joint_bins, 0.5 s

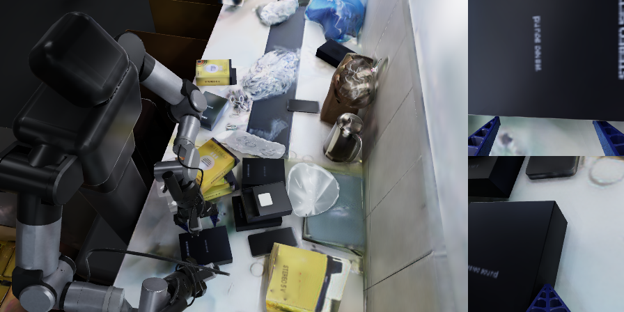R joints -4 -41 7 -92 -82 59 -129, 348 -215 46, 37 64 -68, 58 -73 -37, 0. L joints -46 16 -68 -101 23 78 71, 290 -88 47, 29 -30 -91, -90 -41 -15, 90. Camera 491 -474 1159, -11 54 -84, 98 21 0

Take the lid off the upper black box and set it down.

127 130 129 134 127 127 123 0 123 129 121 132 130 122 121 223
